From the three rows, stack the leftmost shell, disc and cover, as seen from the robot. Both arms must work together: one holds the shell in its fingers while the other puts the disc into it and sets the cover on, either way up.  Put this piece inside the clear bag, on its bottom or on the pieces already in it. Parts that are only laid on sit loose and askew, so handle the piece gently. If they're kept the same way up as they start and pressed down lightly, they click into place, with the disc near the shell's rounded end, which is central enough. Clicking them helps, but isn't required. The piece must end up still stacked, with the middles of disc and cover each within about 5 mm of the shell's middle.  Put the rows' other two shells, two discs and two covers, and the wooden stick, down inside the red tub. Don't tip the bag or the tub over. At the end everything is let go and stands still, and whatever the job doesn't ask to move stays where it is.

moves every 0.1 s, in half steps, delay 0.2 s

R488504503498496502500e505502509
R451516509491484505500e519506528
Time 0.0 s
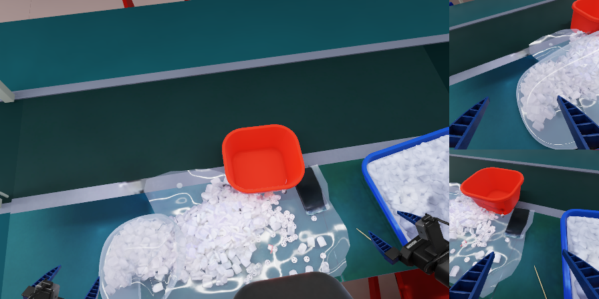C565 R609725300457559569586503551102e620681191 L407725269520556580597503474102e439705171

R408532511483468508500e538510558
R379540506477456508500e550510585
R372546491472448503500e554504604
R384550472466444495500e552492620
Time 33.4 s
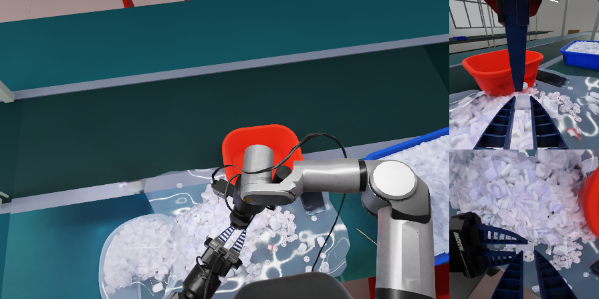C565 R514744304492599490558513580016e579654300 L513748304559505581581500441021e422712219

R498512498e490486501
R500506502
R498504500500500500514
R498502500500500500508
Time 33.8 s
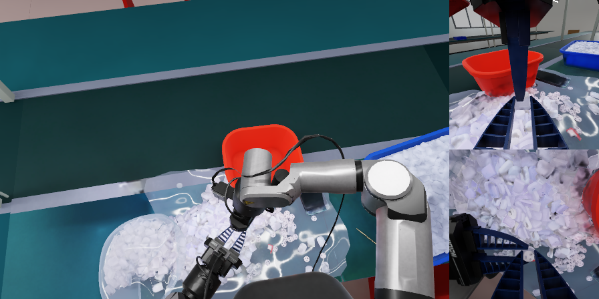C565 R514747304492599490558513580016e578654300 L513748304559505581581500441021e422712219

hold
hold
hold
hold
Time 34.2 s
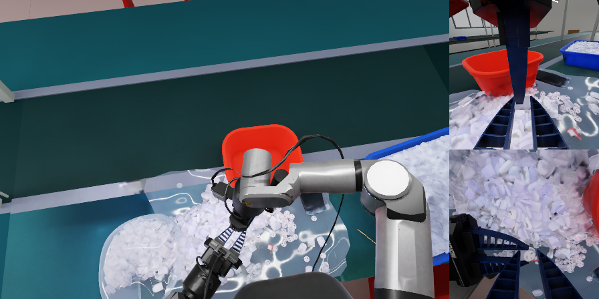C565 R514747304492599490558513580024e578654300 L513748304559505581581500441021e422712219

R500490502
R500480504
R500484504500500500476
R502494502502500500476
R504498500500500500489
hold
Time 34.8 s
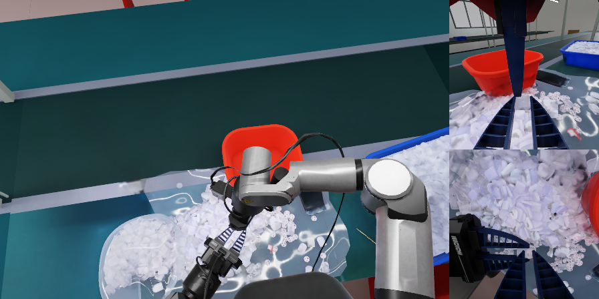C565 R514745304492599490558513580000e578653300 L513748304559505581581500441021e422712219

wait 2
R500506500
R500514500
R498514498e492494501
R498512496e490492501
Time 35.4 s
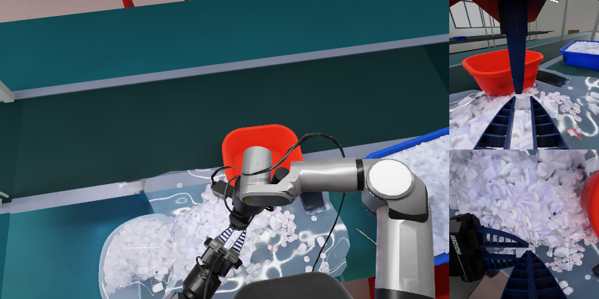C565 R514745305492599490558513580000e578653300 L513748304559505581581500441021e422712219

R500510500
R498506498
R498504498
R500492500
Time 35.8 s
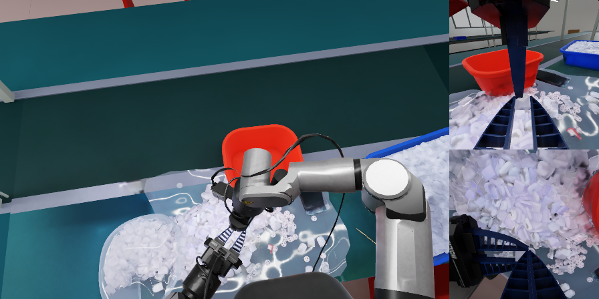C565 R514747304492599490558513580000e578652300 L513749304559506581581500441021e422712219

R502482502
R500474500500500500536
R498472498502500500536
R498478498502500500526
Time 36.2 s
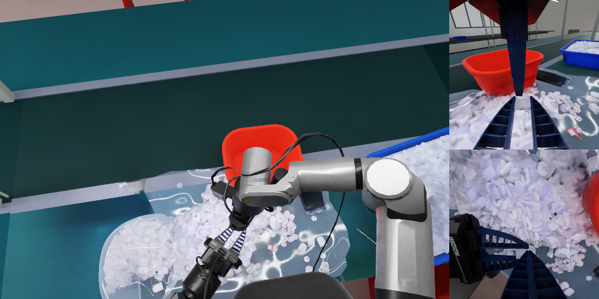C565 R514744304492599490558513580010e578651300 L513749304559506581581500441021e422712219

R500490500500500500507
hold
Re496490500
Re496490500
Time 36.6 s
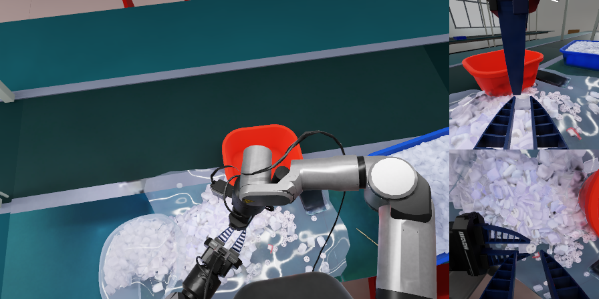C565 R514742304492599490558513580035e578649300 L513749304559506581581500441021e422712219

hold
hold
hold
hold
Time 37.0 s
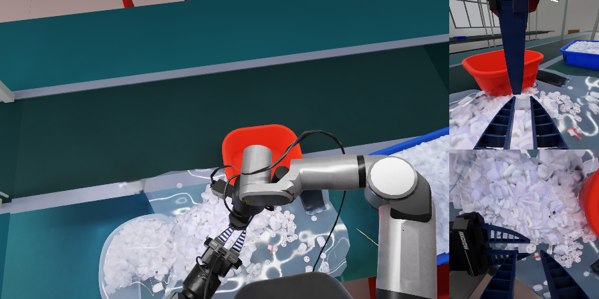C565 R514742304492599490558513580035e578648300 L513749304559506581581500441021e422712219

R502510502500500500486
R504518504500500500486
R504518502500500498492
R500510498498500500477
R498504496498500500478
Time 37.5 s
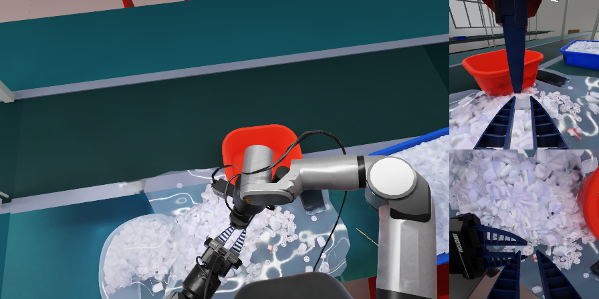C565 R515744305492599491559512580022e578649300 L513749304559506581581500441021e422712219

R498502498500500500491
hold
hold
hold
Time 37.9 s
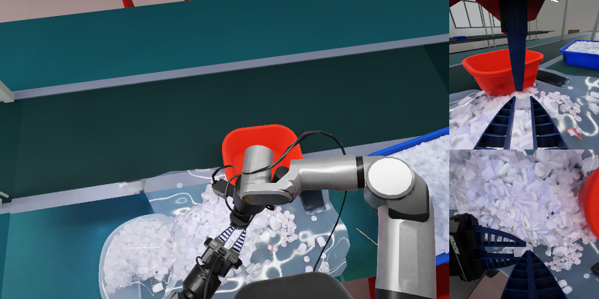C565 R514744305492599490559513580000e578650300 L513749304559506581581500441021e422712219

R498504496
R498510498
R498510498
R498510496
R498506498
R498504498
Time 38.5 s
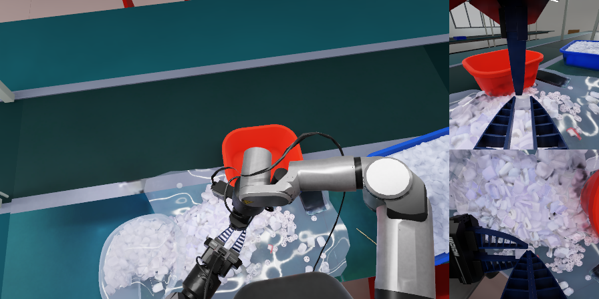C565 R514746304492599490558512580000e577650300 L513749304559506581581500441021e422712219

R498504498
R500504498
R500504498
R498504498
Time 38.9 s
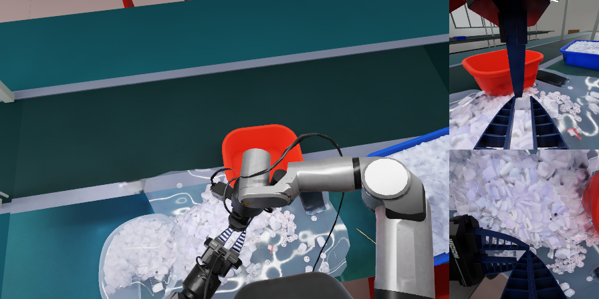C565 R514746304492599490558512580000e577650300 L513749304559506581581500441021e422712219

R498504498
R500506498
R500506498
hold
R502492500
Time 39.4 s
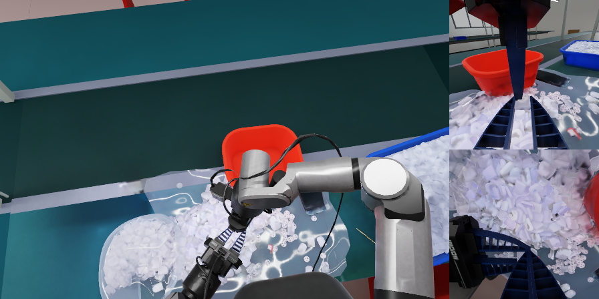C565 R513747304492599490558512580000e576651300 L513749304559506581581500441021e422712219

R502480502
R502472502500500500536
R500470502500500500536
R500478500500500500526
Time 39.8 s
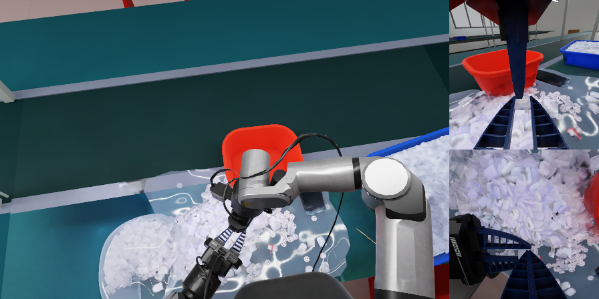C565 R513744303492599490559513580010e577650300 L513749304559506581581500441021e422712219

R500488502502500500507
R502496502
hold
hold
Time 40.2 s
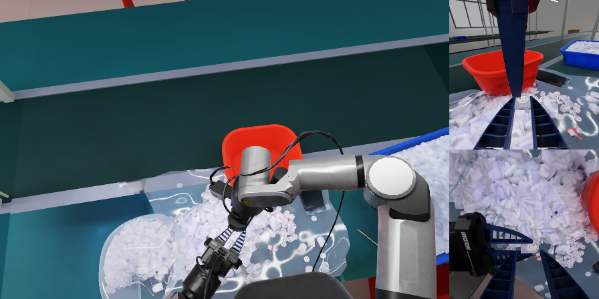C565 R513742303492599490558513580035e578648300 L513749304559506581581500441021e422712219

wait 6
R514508503e508504499
R547534511504500496500e530512497
R591564513511498493500e555522492
R627586501511498489500e578528486
R647592479507496489500e591530475
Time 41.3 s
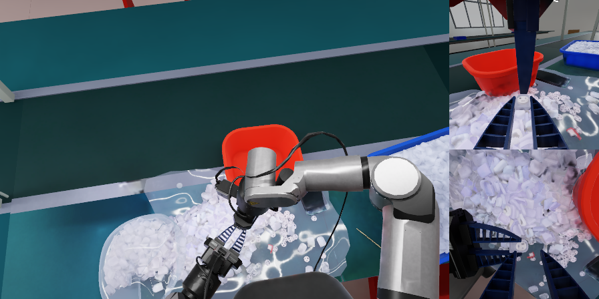C565 R523748307494600496558507581035e584650298 L513749304559506581581500441021e422712219

R648590453503494492500e598528466
R636578431500492496500e595522459
R613560419496492498500e581516458
R582540422494494499500e560510464
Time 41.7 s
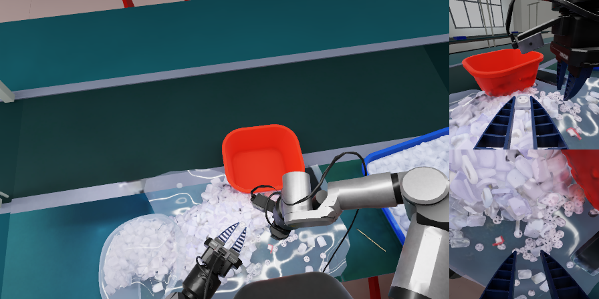C565 R552765301500600502554498584035e601654293 L513749304559506581581500441021e422712219

R546524446e537504476
R517510474e515502489
R503502492
hold
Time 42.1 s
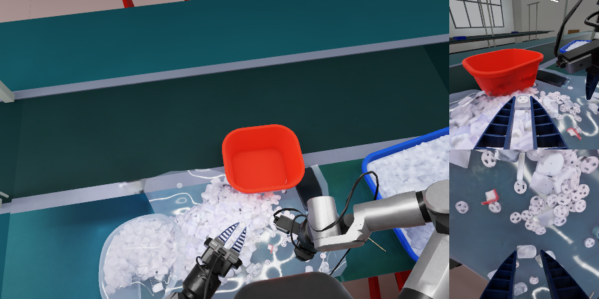C565 R563771291501600500551500586035e610656288 L513749304559506581581500441021e422712219

hold
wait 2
R498508500
R498514502
R498510500
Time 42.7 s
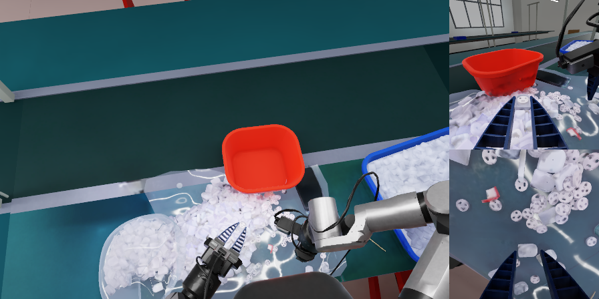C565 R563771291500600500552500586035e611657287 L513749304559506581581500441021e422712219

R498510498e509524491
R498512498e511528489
R500512498
R500510500
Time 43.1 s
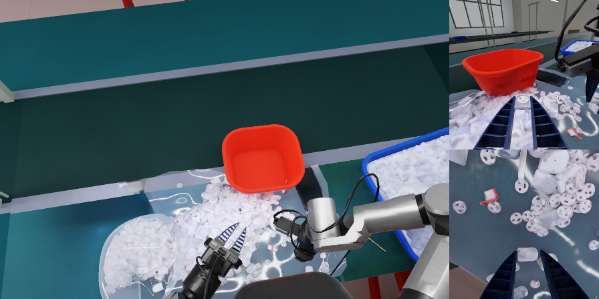C565 R563773291500600500552500586035e611659287 L513749304559506581581500441021e422712219

R500510500
R498506500
hold
R498502498500500500488
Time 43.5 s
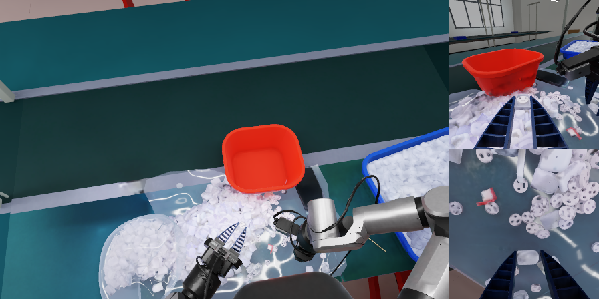C565 R563775291500600500552500586035e612661286 L513749304559506581581500441021e422712219

R498502498500500500488
R500502498500500500492
R500502500500500500494
R500502500500500500494
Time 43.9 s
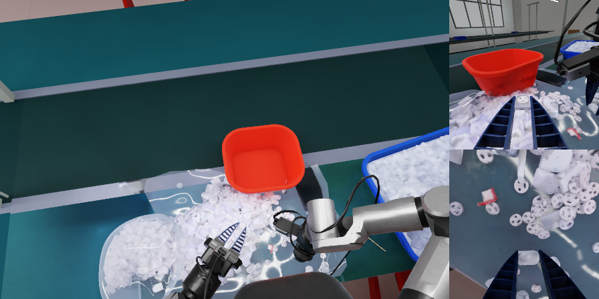C565 R563775291500600500552500586030e612661286 L513749304559506581581500441021e422712219

R500502500500500500494
R500490500500500500504
R500478500
R502470500
R502482502e511494493
R500494502e507504495
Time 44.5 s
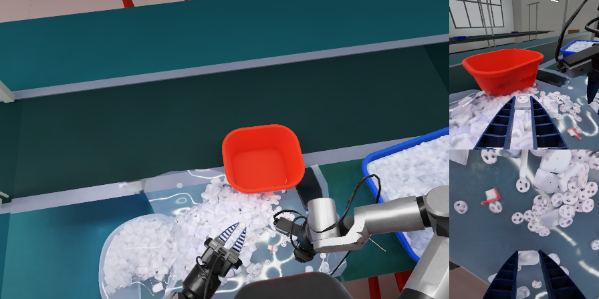C565 R563771290500600500552500586030e612660286 L513749304559506581581500441021e422712219

hold
hold
hold
R491494511e493500505
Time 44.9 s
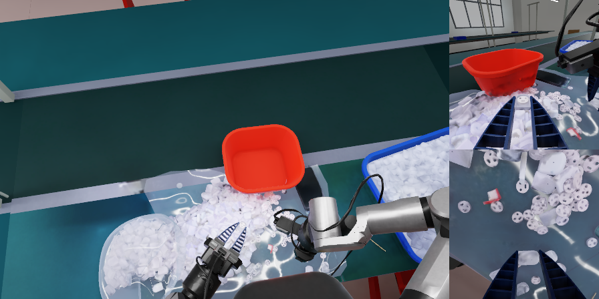C565 R562771291500600500552500586030e613660286 L513749304559506581581500441021e422712219

R462482538500504500500e470500521
R417464568502508500500e440498540
R375440580502508504500e412494551
R344418569497508508500e396486552
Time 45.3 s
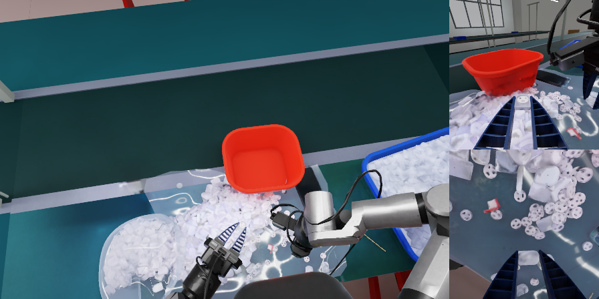C565 R555767297501600499555500584030e606659290 L513749304559506581581500441021e422712219

R335404545495506510500e389480545
R339402518491502511500e394476533
R370414497489500509500e411476521
R418442496493500505500e445484510
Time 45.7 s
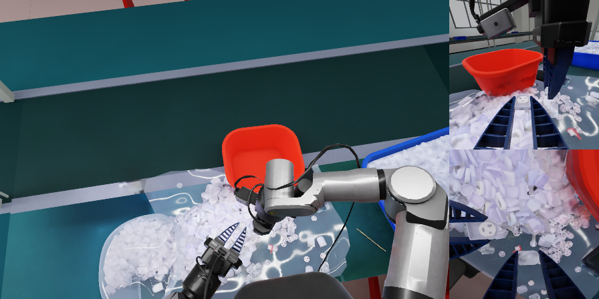C565 R524749304495600493558509581030e588657298 L513749304559506581581500441021e422712219

R466476499e478494504
R492496499
hold
hold
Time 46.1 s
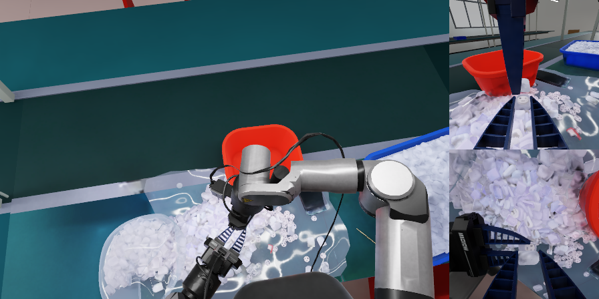C565 R513742304493599490558513580030e579655300 L513749304559506581581500441021e422712219

hold
R498510498
R498520498
R498520498
R498516498e494490501
R498516498e494486501
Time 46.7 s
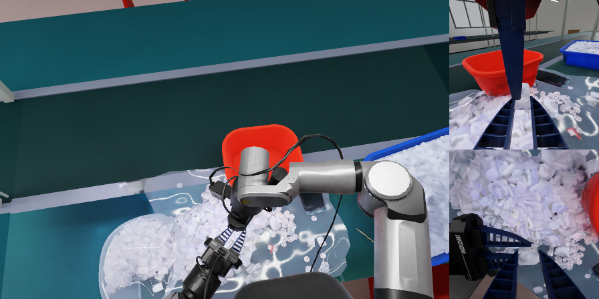C565 R513745304493599490558512581030e578655300 L513749304559506581581500441021e422712219

R500512502
R498510500
R498506500
hold
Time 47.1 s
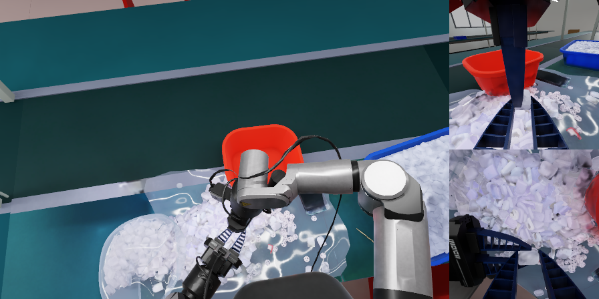C565 R513747303493599490558513580030e577654300 L513749304559506581581500441021e422712219

R498500502502500502514
R498500502502500502509
hold
hold
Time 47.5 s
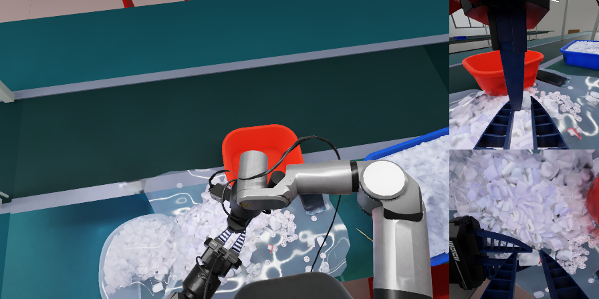C565 R513747303492599490558512581039e577655300 L513749304559506581581500441021e422712219

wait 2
R500488500
R500476500
R500468500
R500468500e498466500
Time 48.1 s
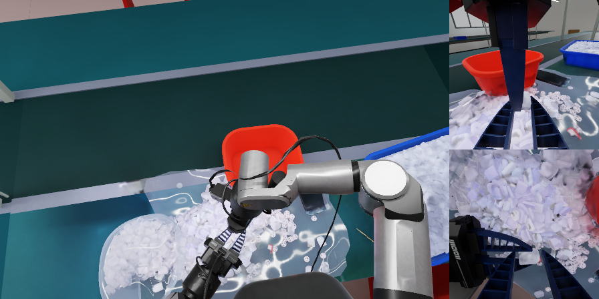C565 R513745303492599490558513580039e577653300 L513749304559506581581500441021e422712219

R500470502e496464500
R501478506
R500490502
hold
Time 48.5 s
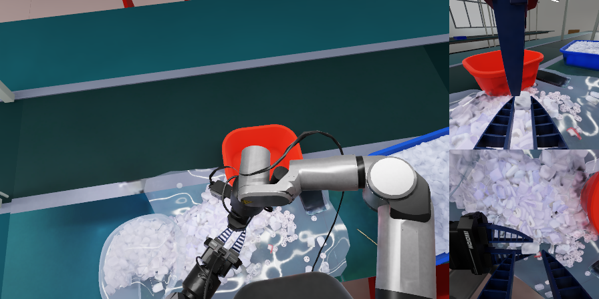C565 R513740303492599490558513580039e578649300 L513749304559506581581500441021e422712219

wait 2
R517508508502496498500e508500499
R562538524508484497500e537506496
R621574536517472494500e574512487
R671598521515462489500e603516476
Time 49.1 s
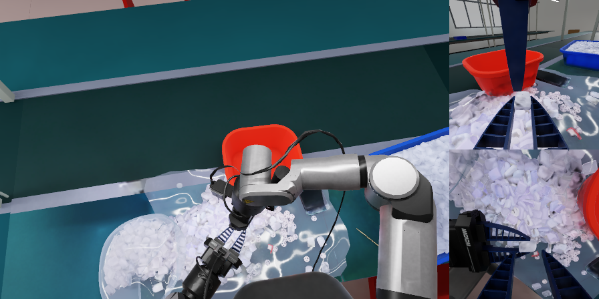C565 R517743306493600494553509584039e583648299 L513749304559506581581500441021e422712219

R692602489509454489500e614514463
R688594453503450492500e614510451
R663576422497454494500e602504446
R623552414494464497500e577500452
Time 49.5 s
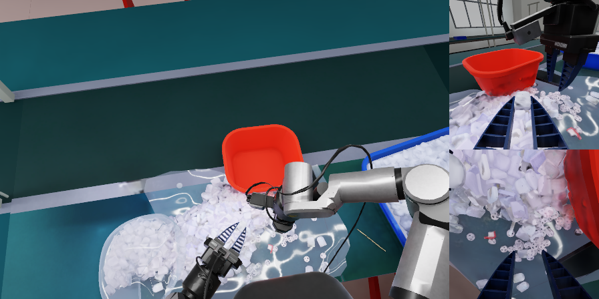C565 R554762308499600503520497598039e601650293 L513749304559506581581500441021e422712219

R569528437494478499500e548498467
R527512471496492500500e520500486
R503504492
hold
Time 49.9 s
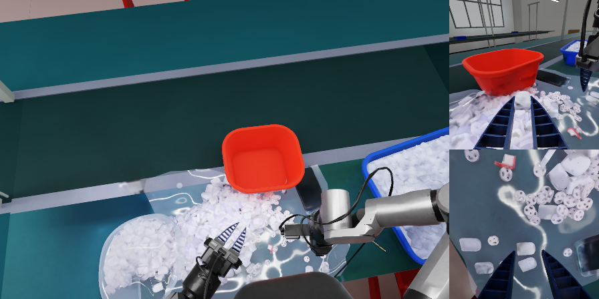C565 R570769295500600500503500600039e613651286 L513749304559506581581500441021e422712219

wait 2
L504500498502506504490e495494508
L513496493506520517490e477478528
L516492484513536533490e455454548
L511490473519550550490e439428564
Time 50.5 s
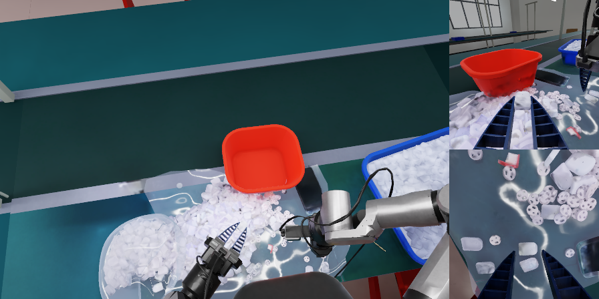C565 R570769295500600500502500600039e614651286 L515748303564507577576506436021e419708222

L494494461524558561490e433404569
L471498453525562567490e433384564
L443500450527560571490e441370550
L420494454525556569490e450366533
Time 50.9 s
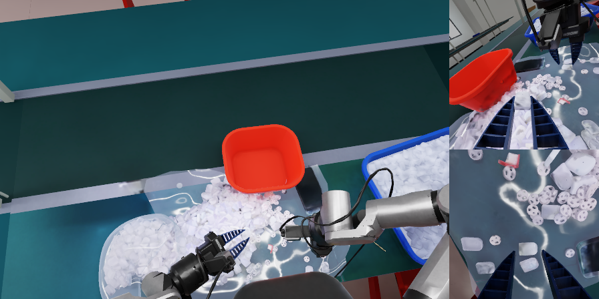C565 R570769295500600500502500600039e614651286 L514748295582530548534543416021e408691233

L412492457520548560490e462374514
L415488465517538550490e474394499
L430486473510528537490e483420490
L457488484508516523490e491452491
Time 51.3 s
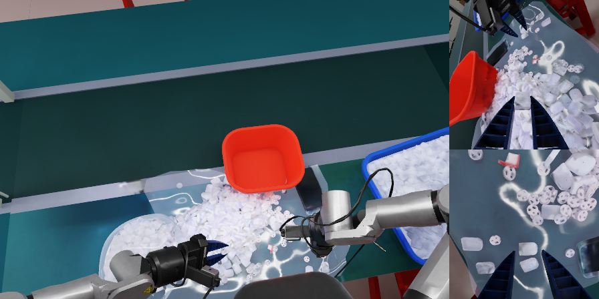C565 R570769295500600500502500600039e614651286 L497747285575561526479559422021e399668238

L484494494503506508490e496482496
L498500496
hold
hold
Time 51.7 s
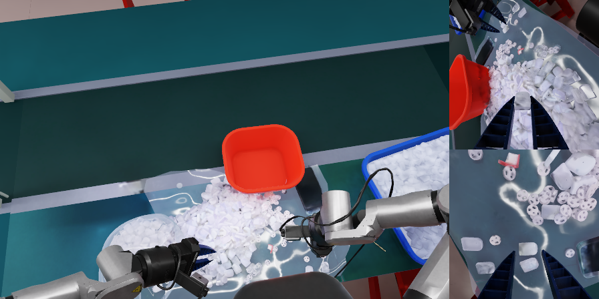C565 R570769295500600500502500600039e614651286 L492746283571567522467559426021e398660237

hold
L502502500500502502490e502500504
L509506493501514506490e506502517
L520512484507532513490e516502538
L525518474508546521490e524498557
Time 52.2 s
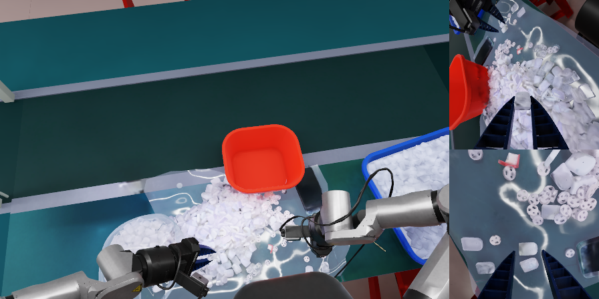C565 R570769295500600500502500600039e614651286 L492747282570569520463559428021e399660240

L523518468509560527490e535492570
L514516465511572531490e546482579
L496514465512580535490e558470582
L477508469512584539490e566458581
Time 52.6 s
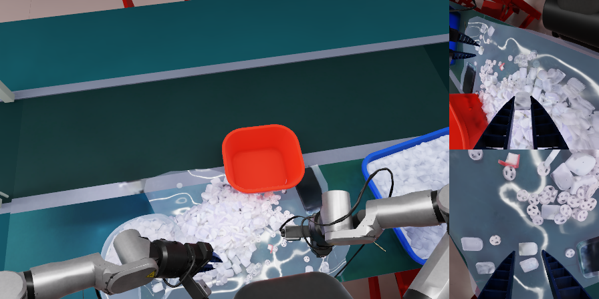C565 R570769295500600500502500600039e614651286 L496751275559581496426552457021e406658252

L456500477510584541490e573448574
L441490488508582543490e578440564
L430480501505576545490e579438552
L429470511502566540490e574442540
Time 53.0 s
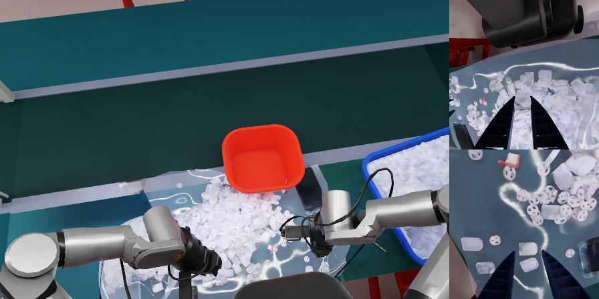C565 R570769295500600500502500600039e614651286 L487751269522595476405526515021e419649266

L436466514501552534490e562448524
L448468513501538528490e549460515
L469478509500522518490e531476509
L487492505499508506490e514490503
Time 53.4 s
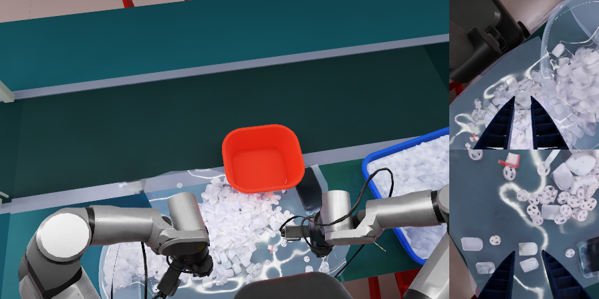C565 R570769295500600500502500600039e614651286 L474745271487596475415502553021e431639273

hold
hold
hold
hold
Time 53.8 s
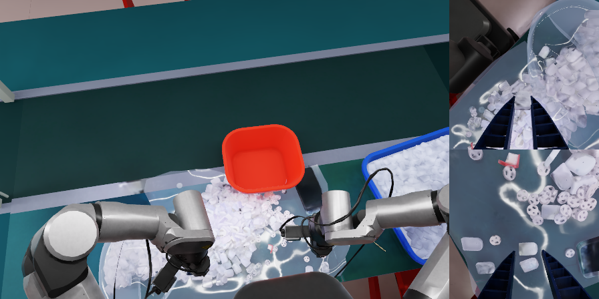C565 R570769295500600500502500600039e614651286 L472744272483595475417500556021e435637274

L491510493497510506490e511506507
L466530478488540517490e538524522
L439548466479574528490e565546535
L427554464472592533490e583562539
L432548473470594535490e589568531
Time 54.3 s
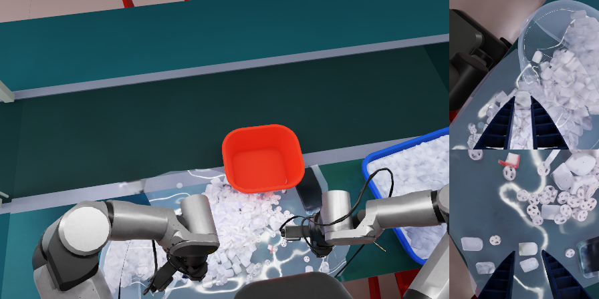C565 R570769295500600500502500600039e614651286 L465749269466591476437497578021e442642277

L449534487473582529490e578562520
L472520495482552518490e551540509
L490508499493520507490e522518502
hold
